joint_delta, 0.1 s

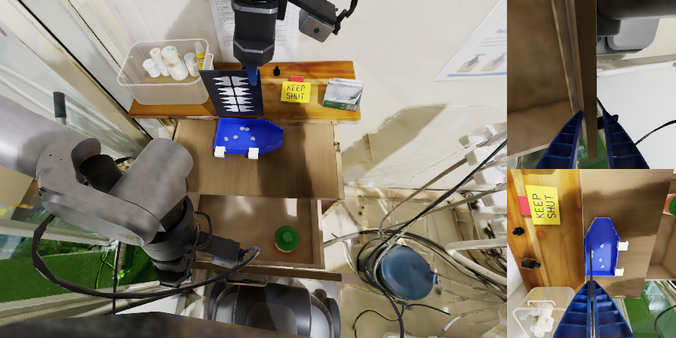R joints -121 -29 87 -54 60 -83 -128, 443 52 152, 5 12 -99, -100 -1 -5, 3. L joints -91 64 -100 -142 -88 -69 -95, 113 175 -50, -32 9 -94, -95 -4 32, 26. Camera 135 -10 444, 39 13 -91, 10 -99 -9

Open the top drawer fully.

R499499505495493504502497 L495499503479507498484500
